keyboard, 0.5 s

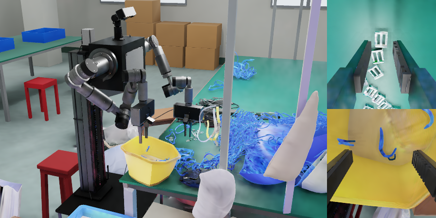R -94 707 1538, -1 100 0, -39 0 -92, 55. L 136 825 1847, 0 100 0, -91 0 41, 21. Camera 869, 0 34 94, 100 0 0

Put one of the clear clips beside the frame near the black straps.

L> d1 f12 s3 x1
